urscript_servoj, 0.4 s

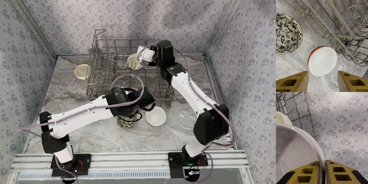R joints 22 94 85 -10 5 -68, 484 -122 316, 90 28 -34, 41 -24 88, 7. L joints -70 102 107 -73 -22 -110, 203 -43 239, 46 -17 -87, 60 -66 45, 34. Camera -119 -48 902, 51 0 -86, -2 -100 -1
servoj([0.3894, 1.6433, 1.4817, -0.1804, 0.0859, -1.1869]) # right
rq_move(236) # right
servoj([-1.2201, 1.7881, 1.8681, -1.2806, -0.3761, -1.9139]) # left
rq_move(161) # left

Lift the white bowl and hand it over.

servoj([0.2858, 1.8071, 1.4835, 0.0887, -0.0512, -1.5220]) # right
rq_move(255) # right
servoj([-1.2423, 1.9226, 1.9061, -1.2947, -0.1843, -1.9915]) # left
